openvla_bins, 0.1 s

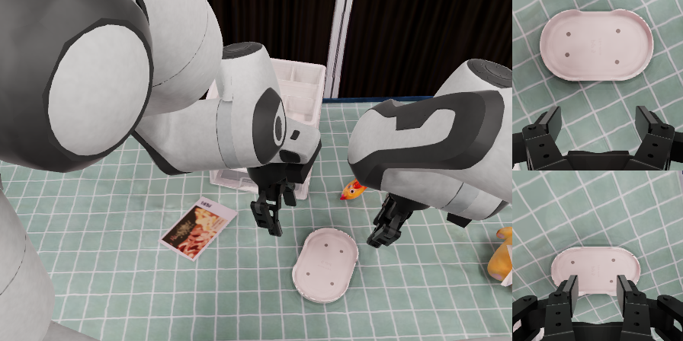R 201 95 786, -20 62 76, -40 66 -64, 36. L 48 79 865, 22 74 63, -40 66 -64, 66. Camera 795, 1 -69 -72

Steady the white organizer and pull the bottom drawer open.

128 128 128 128 128 128 107 127 124 124 128 126 130 198
